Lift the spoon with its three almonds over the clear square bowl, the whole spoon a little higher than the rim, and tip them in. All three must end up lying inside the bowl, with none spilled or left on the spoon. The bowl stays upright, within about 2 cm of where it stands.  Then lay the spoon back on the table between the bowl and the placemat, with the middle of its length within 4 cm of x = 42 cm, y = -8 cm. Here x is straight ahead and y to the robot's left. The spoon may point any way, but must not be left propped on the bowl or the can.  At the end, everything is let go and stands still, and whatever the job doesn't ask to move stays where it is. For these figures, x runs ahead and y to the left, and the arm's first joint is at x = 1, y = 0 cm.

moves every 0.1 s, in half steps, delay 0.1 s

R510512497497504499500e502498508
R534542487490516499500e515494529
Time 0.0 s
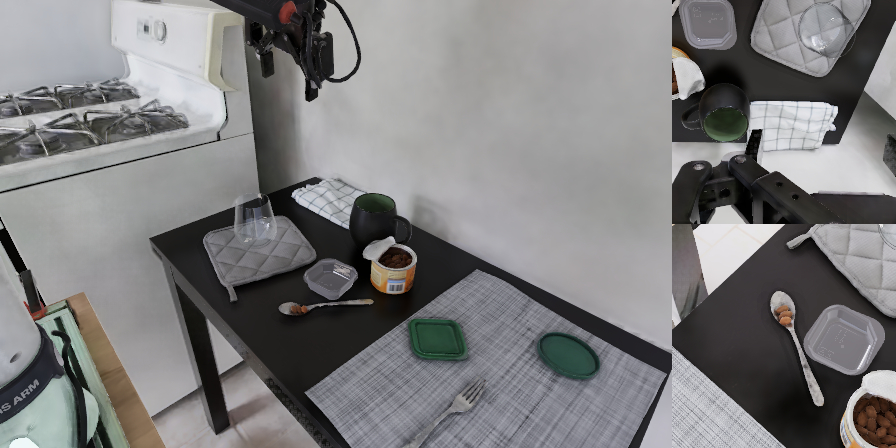C532 R484537410495594534422475557088e406451306

R570588473478532499500e533492559
R607640453467548496500e558490594
R626686439460560496500e588494620
R628720426460564498500e619504630
R615736423463566501500e644518624
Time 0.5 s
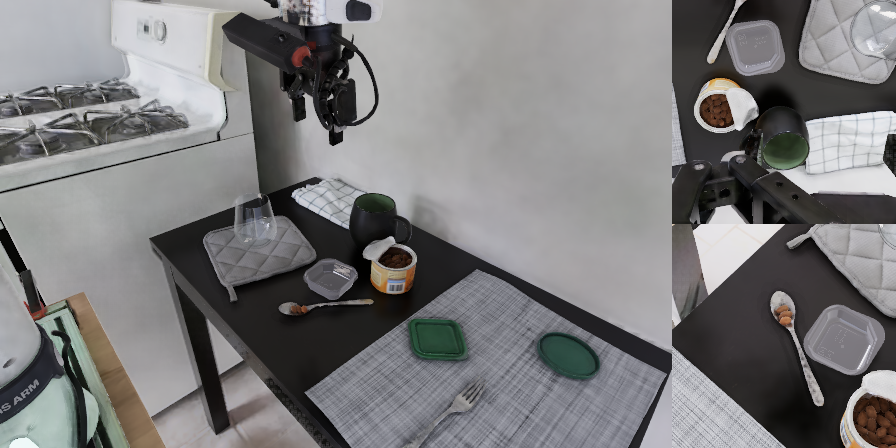C532 R500560400503599516441489580088e415451317

R591738423472564503500e660534605
R564722432480558505500e660546582
R538694447488552507500e648552557
R519654465495542508500e625548530
R511602484499530505500e588538515
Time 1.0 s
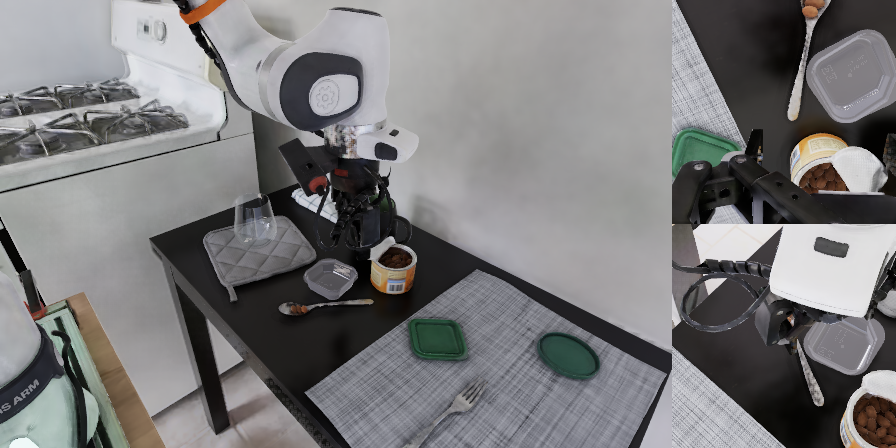C532 R510601384500600500473500596088e439456332

R509552499501518502500e550522505
R511516510501510497500
R513496513501506497500
R512490512
R511492507
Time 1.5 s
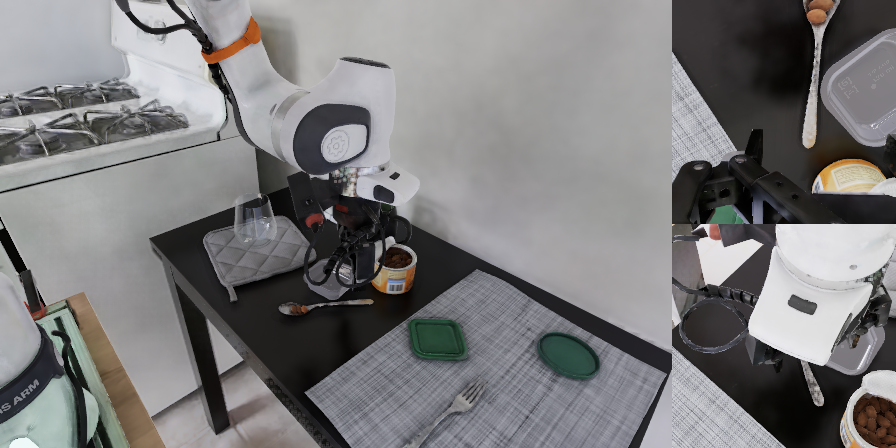C532 R510608384499600500480500598088e447459334

R509494504
R507496500
R504498500
hold
hold
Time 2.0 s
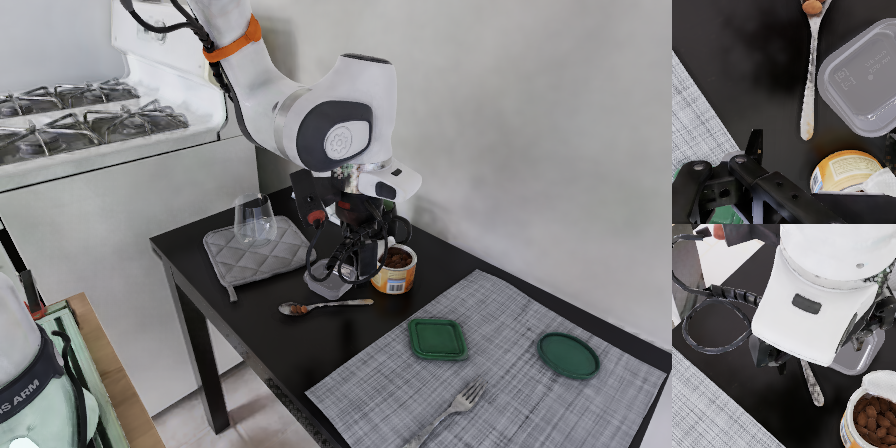C532 R512607384500600500481500598088e448459333

hold
hold
R502502499500500500460
R504504500500500500460
R512512500500500500460
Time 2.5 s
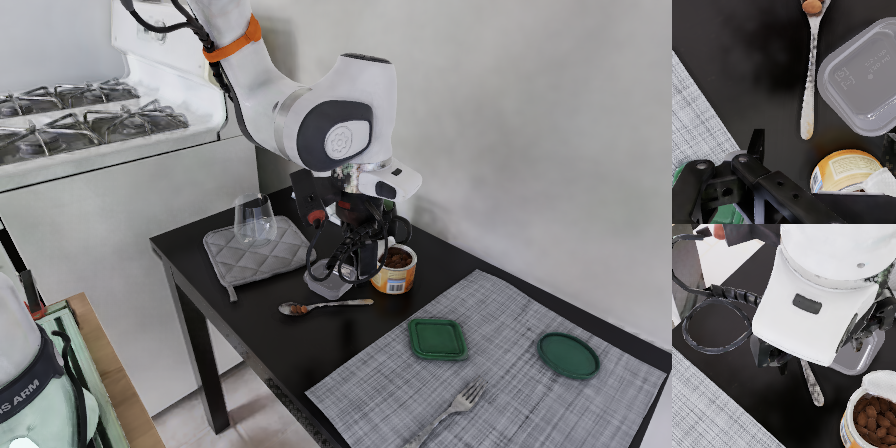C532 R512607384500600500481500598075e448460333

R519518500500500500460
R521528499500500500460
R522536501500500500467
R519542500502500499478
R517544501502502499487
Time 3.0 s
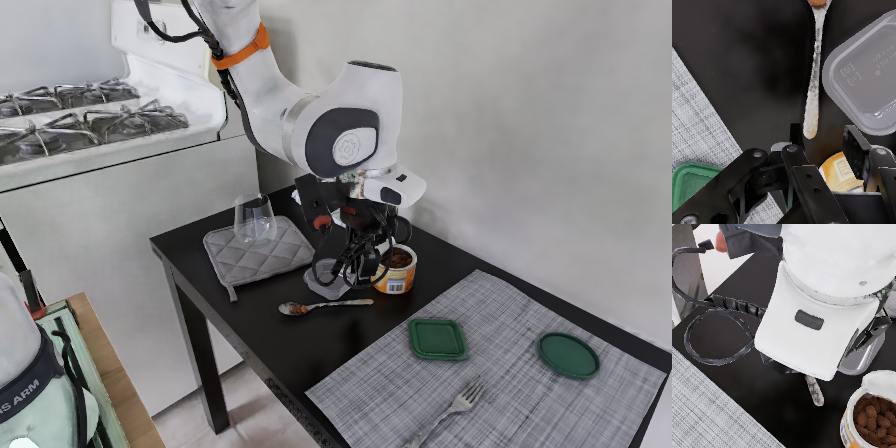C532 R514611384499600499481500598026e451462334

R515544502
R514540503
R512536505
R509534504
R509530504
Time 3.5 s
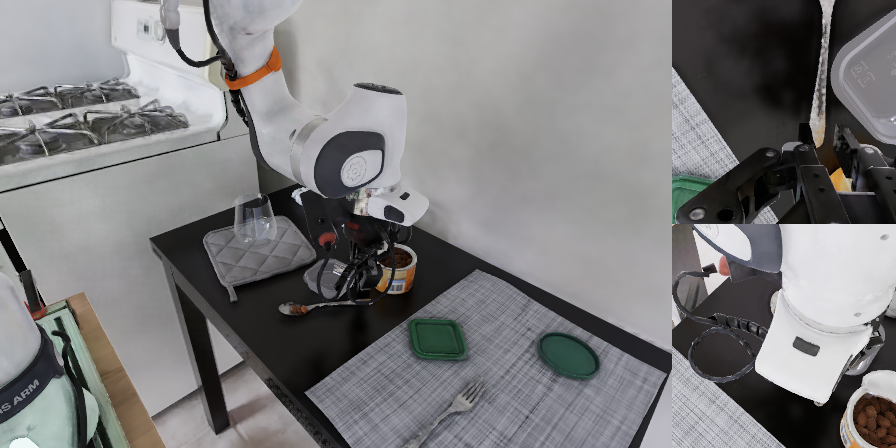C532 R515618384498600500482500598023e457465336

R508528505
R508520505
R507518503
R508518502
R508520502
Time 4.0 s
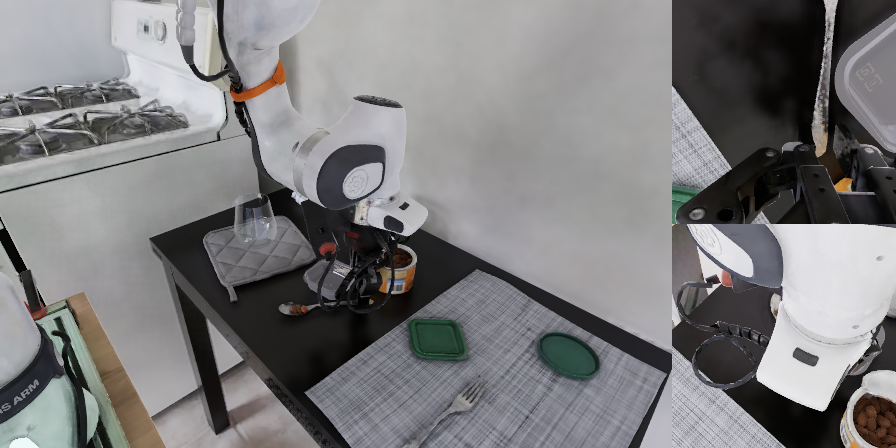C532 R515621384498600500482500598023e459467337

R508522502
R507518503
R507512503
R507508503
R508504502
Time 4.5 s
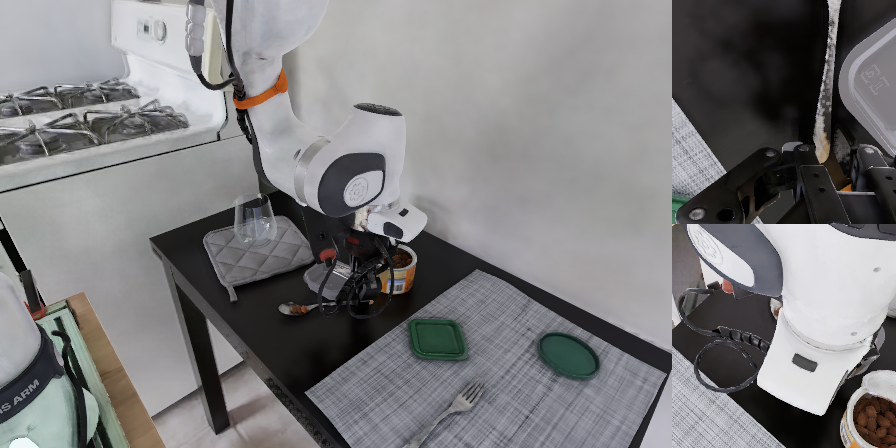C532 R515624384498600500482500598023e461469338

R507502500
R505502501
hold
hold
hold
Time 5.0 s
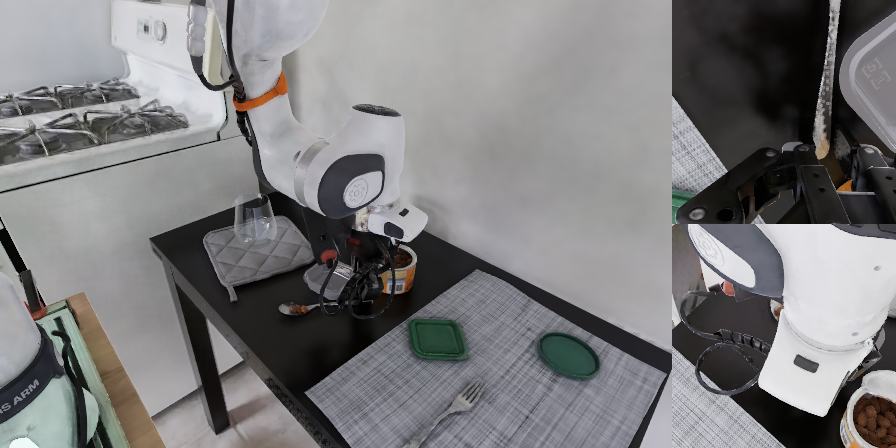C532 R516624385500600500482500598023e461469338

hold
hold
R499500498500500500477
R497500499500500500477
R497500499500500500479
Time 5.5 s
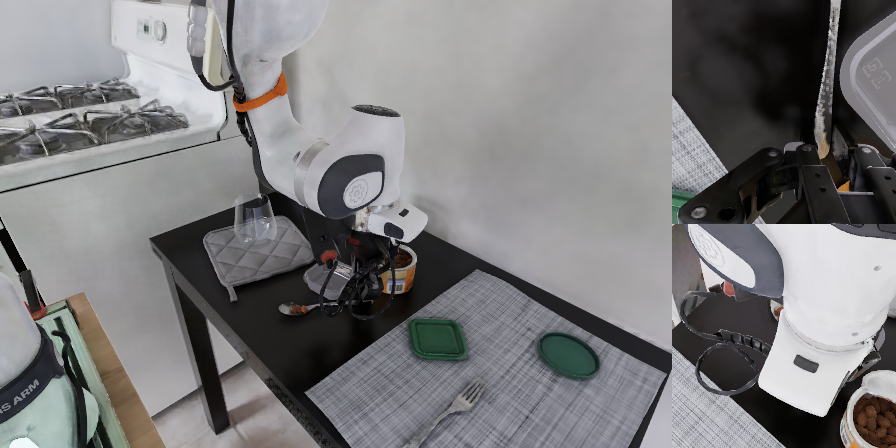C532 R516624385500600500482500598013e461469338

R497500499500500500486
R497500499500500500486
R497500499500500500486
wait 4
R499498494
R501494486
R502484476
R505474465
R508450463
R512426465501498497490
R521400488499504487490
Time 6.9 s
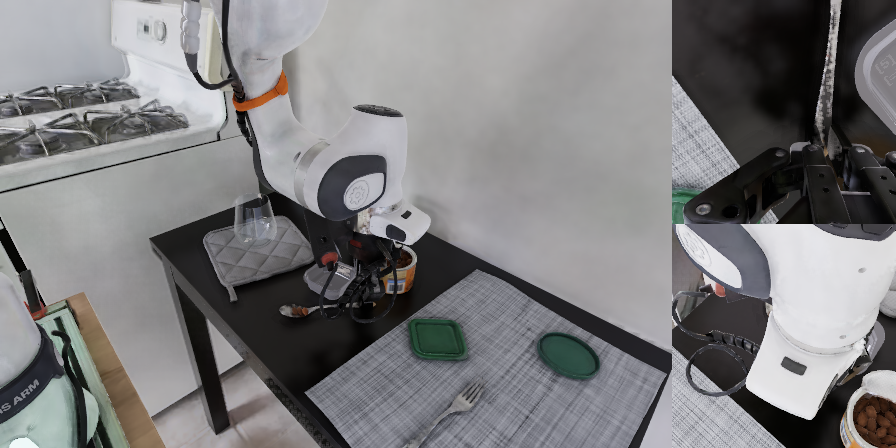C532 R518621381501600500484500599013e458467337

R522382506497510476490
R529384529495516468490
R534394545494520462490
R533422548495520468490
R532450542496518474490
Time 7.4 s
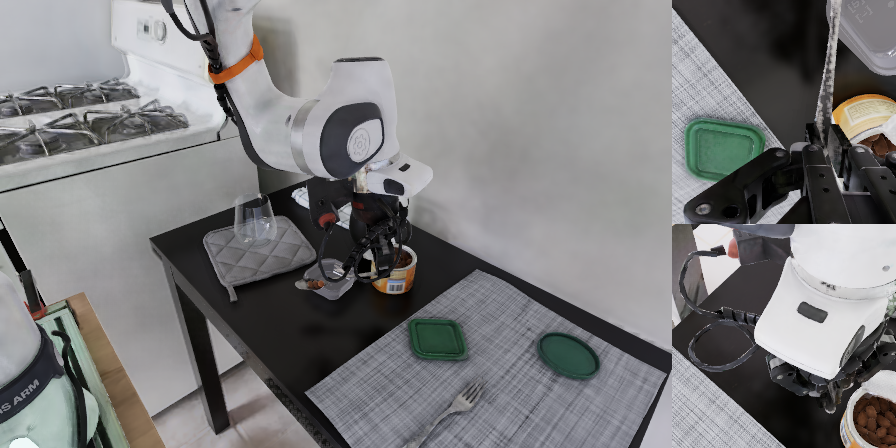C532 R524604388520598498492504600013e449461336

R535468531498514480490
R538478521498510485490
R538484517497508488490
R532488511498506492490
R530494512496506493490
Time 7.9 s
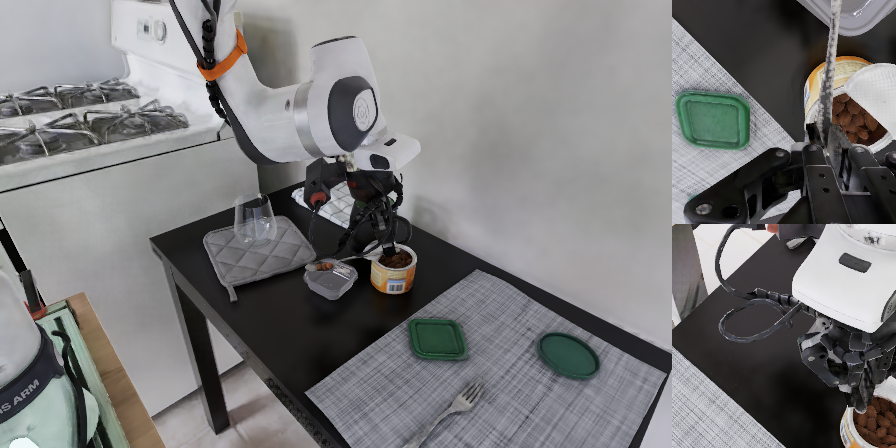C532 R528600393530595497499504600013e446460339

R528496511497504495490
R529498513496504493490
R530498512496504493490
R529498510497504495490
R525498506496502498490
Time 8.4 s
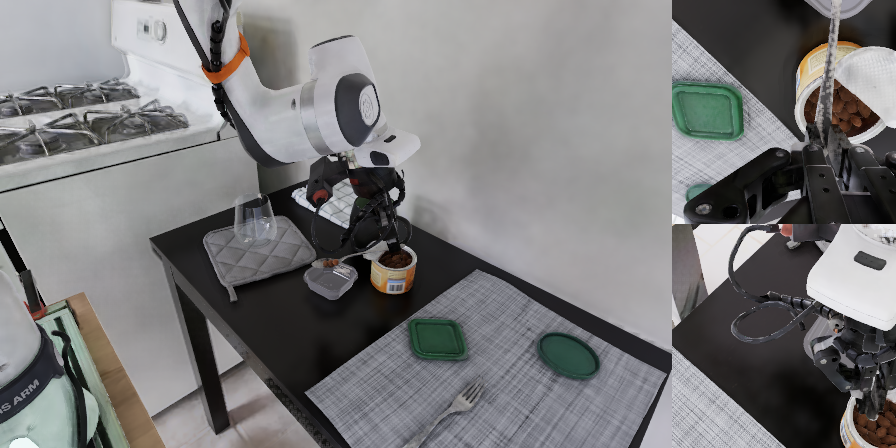C532 R530600395533594496501504600013e447461340

R521498504
R519496500
R516496500
R515496498
R515496498
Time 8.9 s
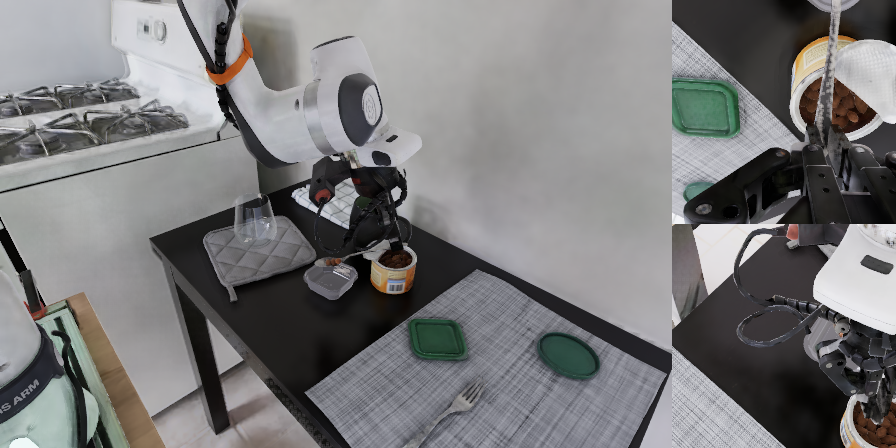C532 R531600396533594496502503600013e447462341

R514498496
R510498497
R505500497
hold
hold
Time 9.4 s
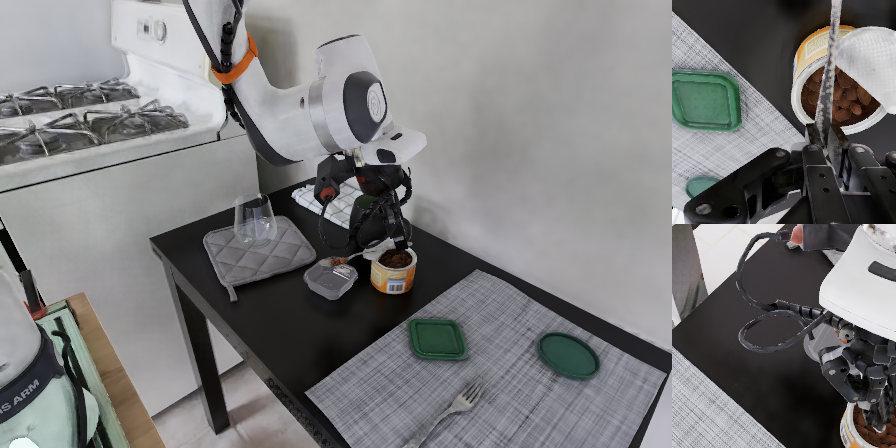C532 R533600396534594494503505600013e448462342

hold
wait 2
R499492498499500494490
R500488500497500488490
R504476500496502474490
R505464501496502465490
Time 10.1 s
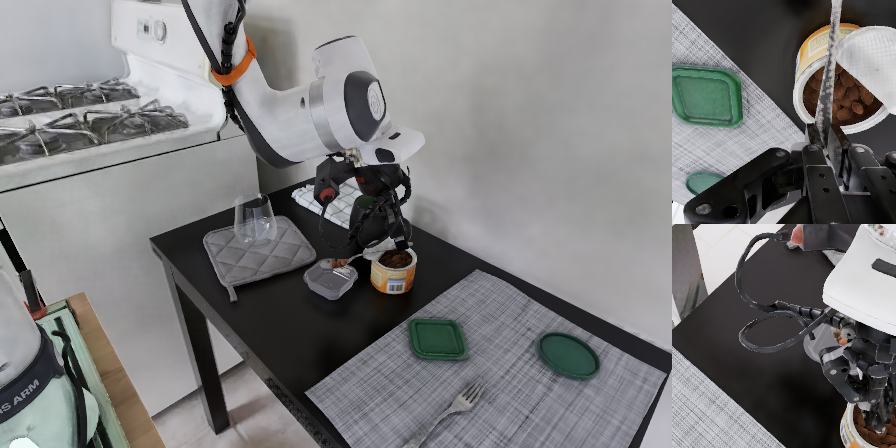C532 R534599396538592492501508600013e447462343

R504456502497504460490
R501450502498504457490
R493448500498504457490
R488448500500504456490
R476452498499504459490
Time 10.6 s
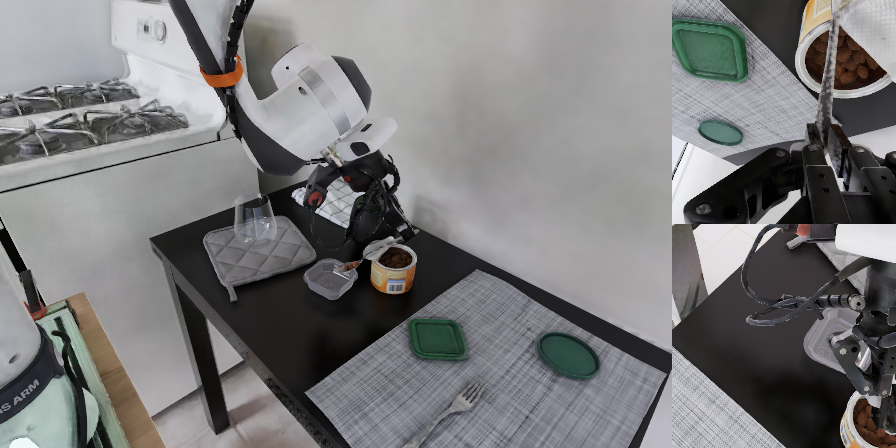C532 R536593397562578488503513599013e442461345

R466456497501504462490
R456460496500504465490
R450460495501502467490
R446462495501502467490
R443464494499500468490
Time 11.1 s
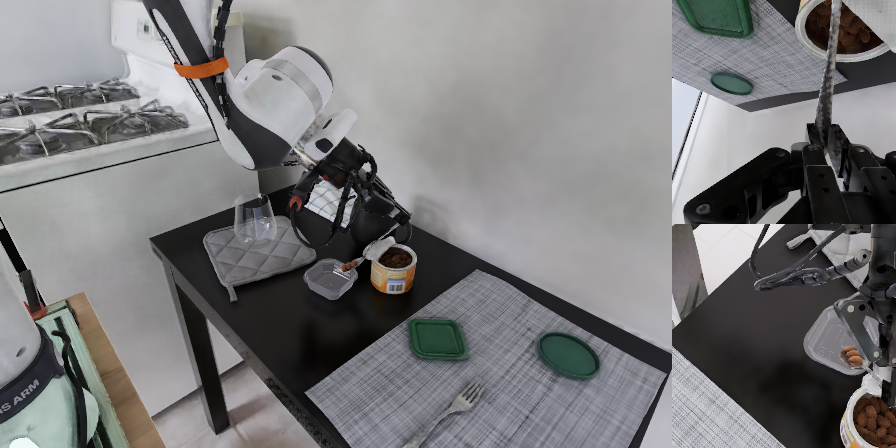C532 R533586398579560485507515599013e436459346

R443468494499500468490
R445472493500500469490
R454480493500500477490
R458484492500498481490
R464488491501498483490
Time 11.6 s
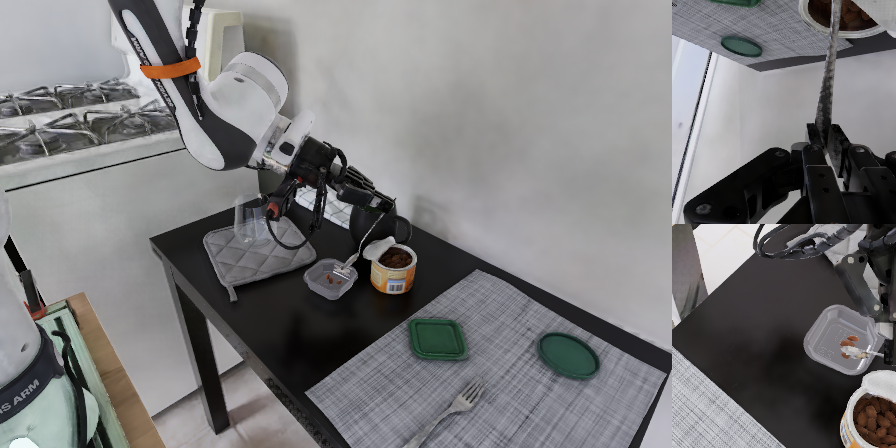C532 R526581400589543483511516598013e432458348

R467490492502498485490
R467494492501498486490
R473498493502498492490
R473502493502498492490
R473502493501498490490
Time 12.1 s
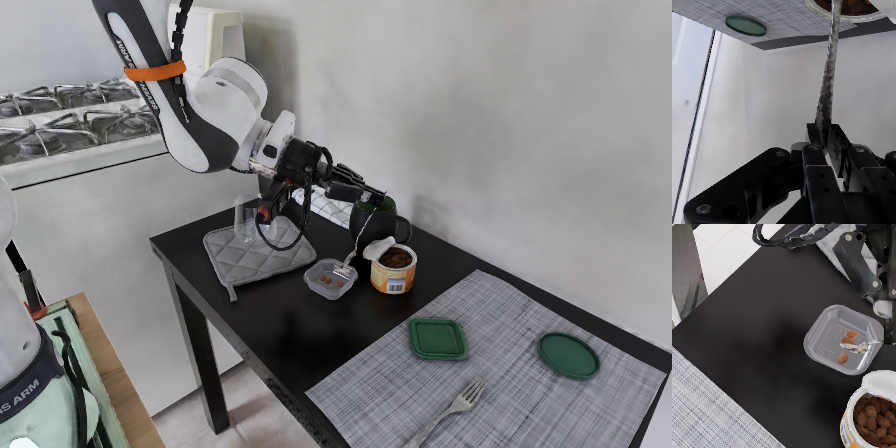C532 R523578400592535483512516598013e430458349

R474504492501498490490
R478508494501498495490
R483512494
R489512493
R489512493
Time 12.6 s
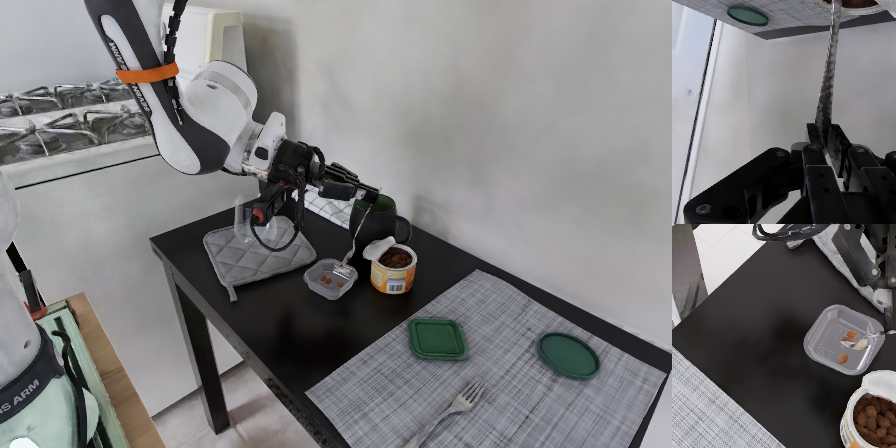C532 R521577400594531483513516598013e429459350

R489512493
R489512493
R494508494
R498504497
hold
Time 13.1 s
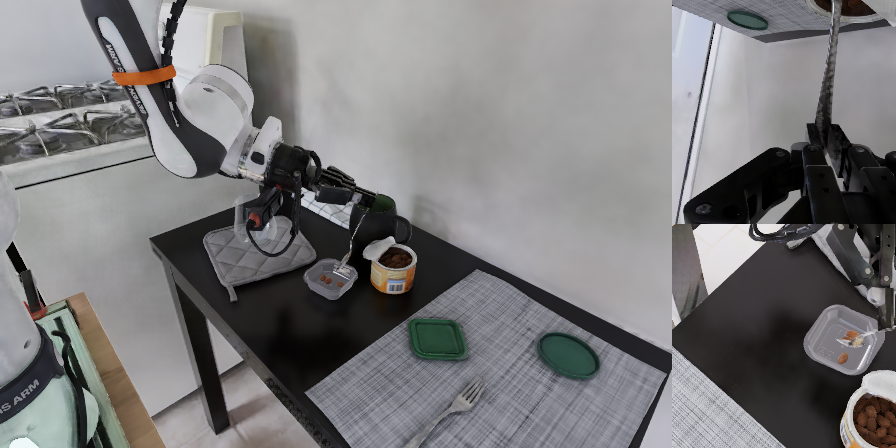C532 R519578399594531484512515598013e429459350

hold
hold
hold
hold
hold
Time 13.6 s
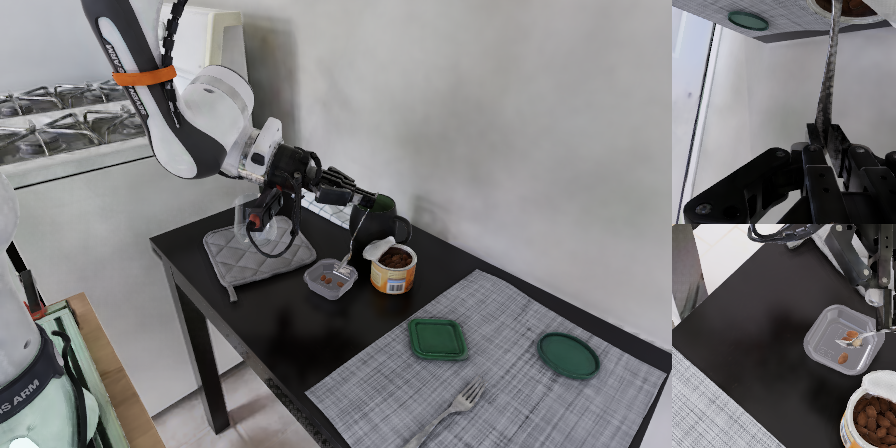C532 R519578399594531483512515598013e430458349

hold
R506502499500498507490
R512504493499494514490
R520512486498490529490
R524516479497486541490
R526518469495482550490
R522518463494480552490
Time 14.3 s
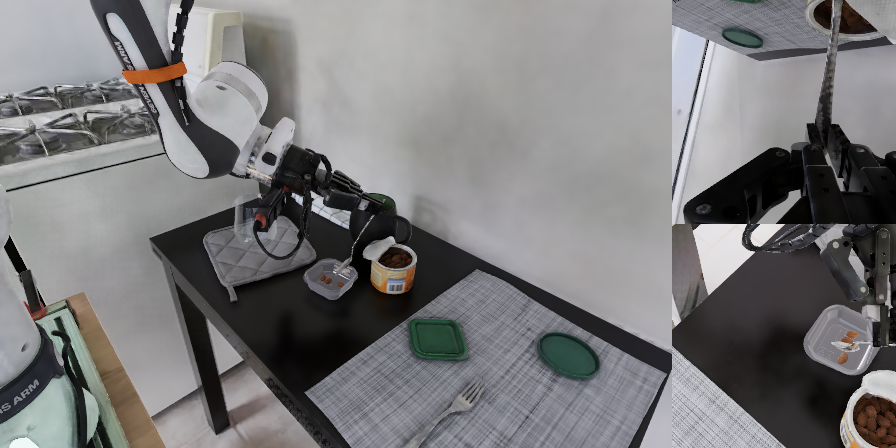C532 R523582397589544487506517598013e431457345

R514522461495480554490
R507526461495478554490
R499534463495478554490
R496538463497478553490
R492542467497480553490
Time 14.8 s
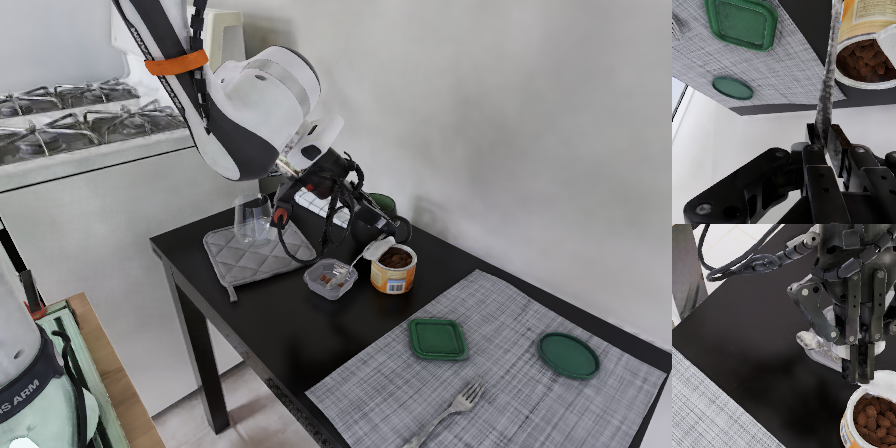C532 R527589388571571494488519597013e435455337

R493544472498480552490
R492552475498480552490
R490560476498480552490
R489562481499480549490
R491550489501484537490
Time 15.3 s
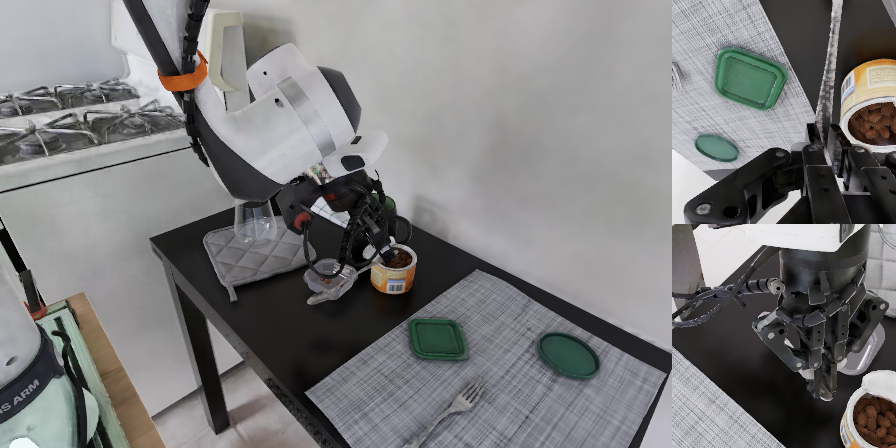C532 R525598381545589497474516595013e440456334

R490546492502482534490
R492534498504486526490
R488540495503484533490
R488550491504482537490
R485562490501482541490
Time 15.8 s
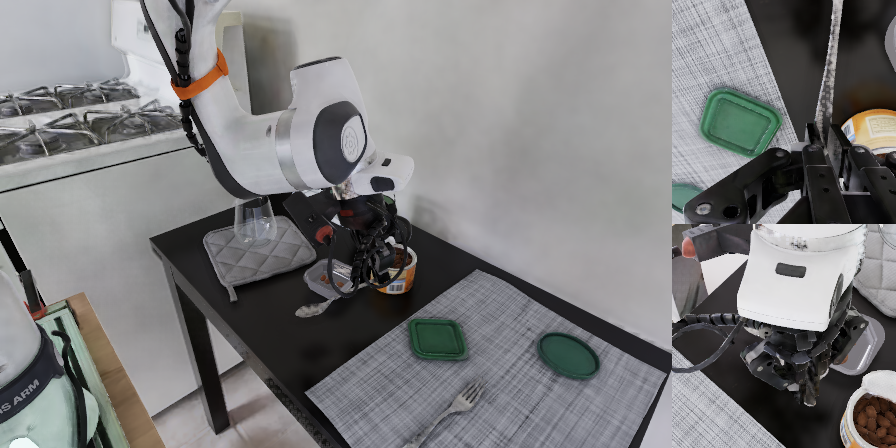C532 R522606379524597499463510593013e446459335

R488566491500484539490
R495560499500486535490
R503552505501488525490
R508544509501492518490
R509536511503494512490
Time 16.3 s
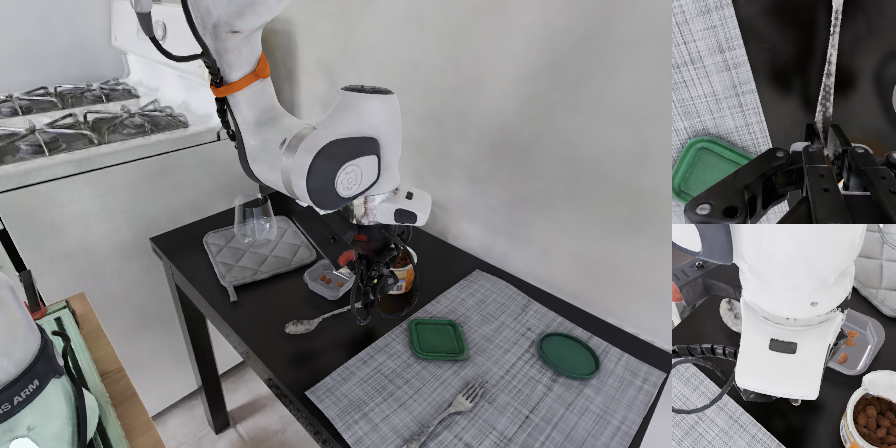C532 R518617376505600499455503589013e454463334

R509530511502496511490
R510524508502498508490
R511520507501498506490
R513518506
R513520506
